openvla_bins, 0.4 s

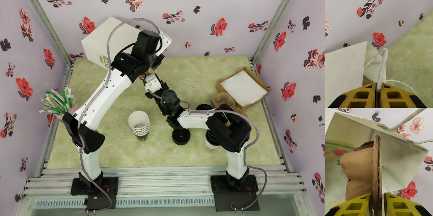R -59 -142 908, -45 -82 35, 86 -51 -9, 12. L -33 -231 824, 18 -47 86, 76 63 18, 3. Camera 965, 0 -51 -86

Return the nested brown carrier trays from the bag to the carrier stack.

128 128 128 130 129 129 32 128 128 128 128 128 128 0
